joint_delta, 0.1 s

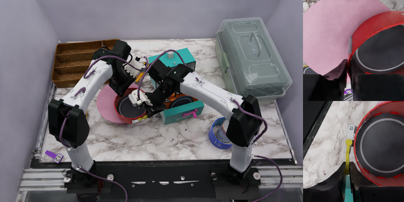R joints 47 108 99 -63 -42 -66, 213 54 172, -35 63 -69, 87 50 1, 5. L joints -23 103 96 -70 7 25, 326 167 161, 16 -19 -97, -75 -67 1, 4. Camera -156 38 956, 48 0 -88, -1 -100 -1

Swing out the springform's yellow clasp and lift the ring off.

R501479473537508548495 L499500498503496490496
